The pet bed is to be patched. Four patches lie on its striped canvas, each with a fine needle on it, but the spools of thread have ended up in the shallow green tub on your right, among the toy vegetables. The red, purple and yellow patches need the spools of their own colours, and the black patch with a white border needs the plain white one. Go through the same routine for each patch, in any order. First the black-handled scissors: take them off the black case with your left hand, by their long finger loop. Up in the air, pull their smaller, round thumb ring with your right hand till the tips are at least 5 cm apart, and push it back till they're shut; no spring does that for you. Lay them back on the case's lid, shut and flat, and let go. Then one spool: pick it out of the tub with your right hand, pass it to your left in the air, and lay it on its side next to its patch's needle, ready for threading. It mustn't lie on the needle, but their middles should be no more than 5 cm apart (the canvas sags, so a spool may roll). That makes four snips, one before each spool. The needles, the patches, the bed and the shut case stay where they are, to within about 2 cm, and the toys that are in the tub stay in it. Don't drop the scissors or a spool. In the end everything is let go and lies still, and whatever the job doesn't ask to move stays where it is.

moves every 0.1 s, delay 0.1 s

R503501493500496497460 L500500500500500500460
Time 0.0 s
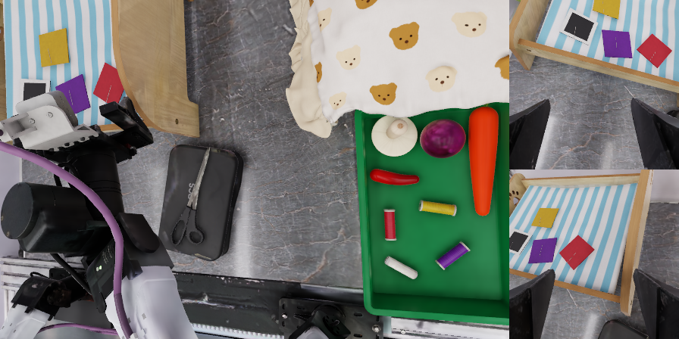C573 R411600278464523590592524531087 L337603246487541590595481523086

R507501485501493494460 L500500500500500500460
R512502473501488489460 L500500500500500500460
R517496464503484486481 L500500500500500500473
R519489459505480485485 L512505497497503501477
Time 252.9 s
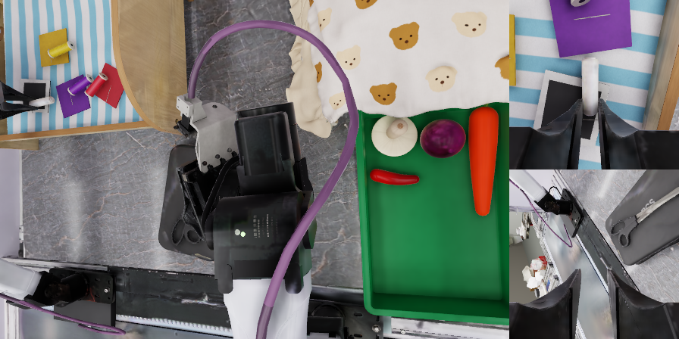C573 R448607239412548503545580540029 L333640293556582513515505401015

hold
hold
L500500499500499500517
L500500499500499500517
L500500499499499500515
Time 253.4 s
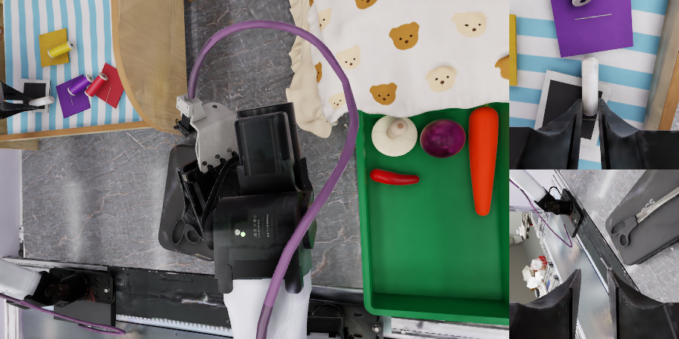C573 R448607239412548503545580540029 L333640293556582513515506401023

L501500498
L501500497
L501500497
L501500497
L500500497
L500500497
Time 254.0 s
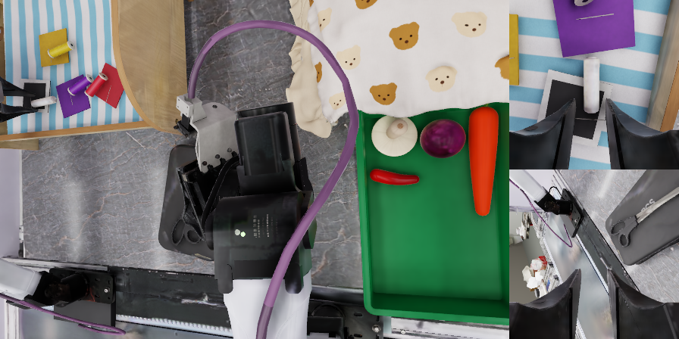C573 R448607239412548503545580540029 L333640294556582514515506401031

L501500497
L500500498
L500497498500500500500
L500494499502501500500
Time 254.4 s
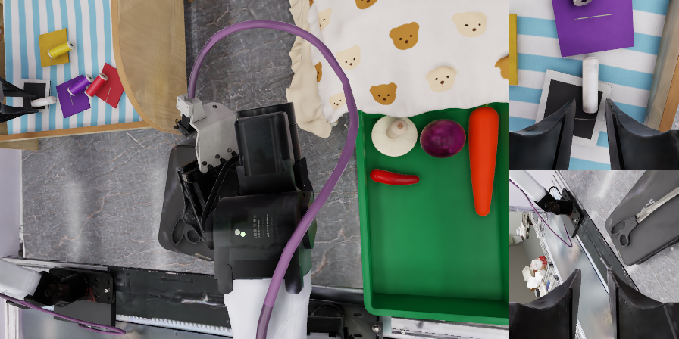C573 R448607239412548503545580540029 L333640293556582513515506401031

L500487499504501501500
L500479499506501501500
L500469492506501501500
L500460486506501501500
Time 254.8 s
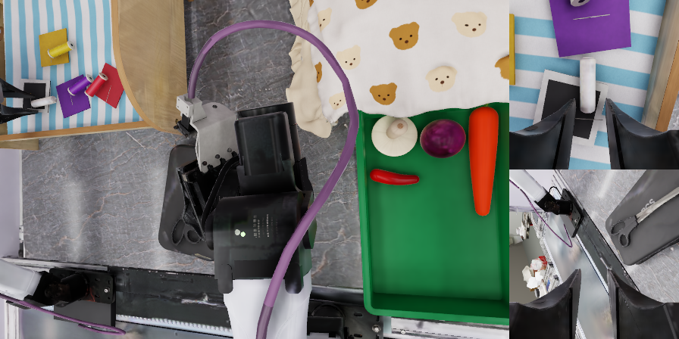C573 R448607239412548503545580540029 L333639293556582513515506401031

L503460474503501500500
L505464464500501500500
L507473464
L509480462499502499500
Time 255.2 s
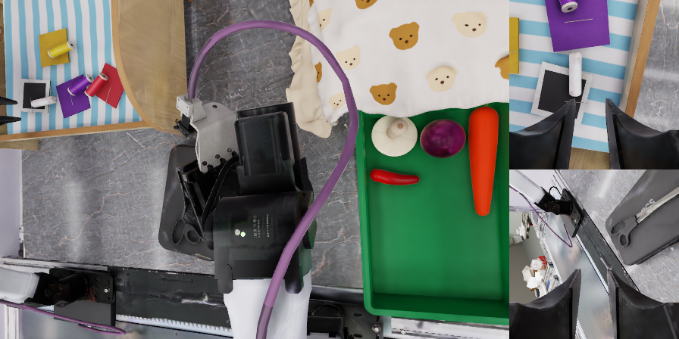C573 R448607239412548503545580540029 L333629285555582515517507402031

L511484461499502499500
L512486457
L509487471
L509487473503502500500
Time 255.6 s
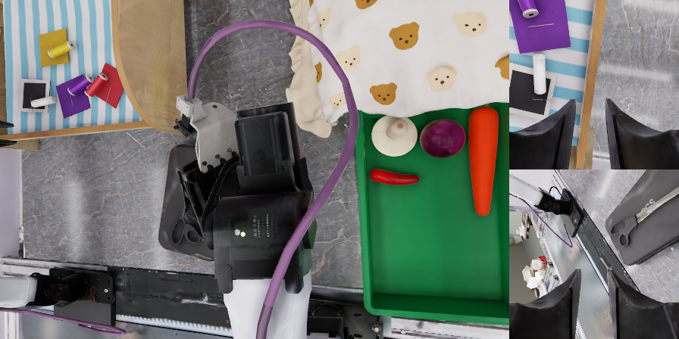C573 R448607239412548503545580540029 L336625272556582512517503401031

L509490476503502500500
L511495474
L510493478503502500500
L507493487504502501500
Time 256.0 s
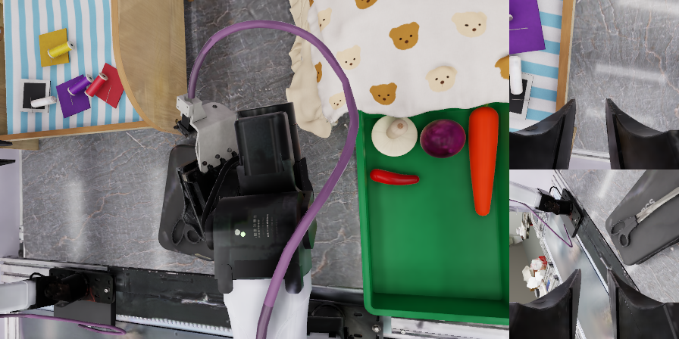C573 R448607239412548503545580540029 L338622263556582511517502401031

L506495491504502500500
L506497493503502500500
L505498493503502500500
L506496494503502500500
